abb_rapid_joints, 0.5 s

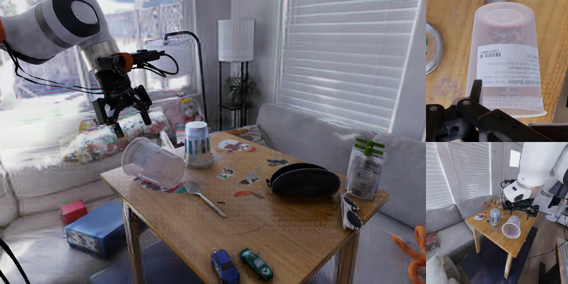R joints 6 -12 23 -119 -17 105 -66, 463 169 150, 13 -34 -93, -98 -20 -6, 89. Camera 133 -449 392, 65 66 -38, 71 -71 -3
MoveAbsJ [5.8,-11.6,23.0,-119.4,-17.3,105.3,-66.4], vmax, fine, tool0;
g_MoveTo 89.0;

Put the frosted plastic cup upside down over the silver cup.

MoveAbsJ [3.0,-12.6,8.1,-120.5,5.1,110.2,-91.2], vmax, fine, tool0;
g_MoveTo 88.9;
